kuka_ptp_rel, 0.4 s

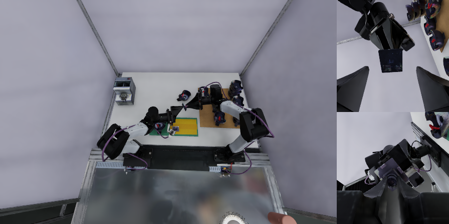R joints 20 95 53 9 -65 82, 278 -27 205, 2 97 -23, -39 -20 -90, 15. L joints -35 72 19 47 43 108, 240 27 203, 21 -97 -9, 22 14 -97, 77. Camera -182 57 966, 47 5 -88, 4 -100 -3

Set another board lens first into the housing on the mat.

R: GRIP(0.0)
L: PTP_REL {A1 -1.11, A2 5.86, A3 4.88, A4 0.65, A5 0.17, A6 -0.42}
L: GRIP(76.5)
